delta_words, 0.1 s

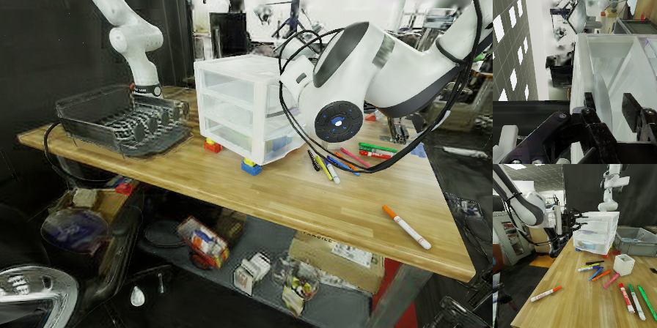R 166 160 673, 9 8 99, 0 100 -8, 29. Camera 445, 1 54 84, 100 -1 0

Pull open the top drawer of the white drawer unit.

R left 1 down 1 away 1 tipaway 0 open 1
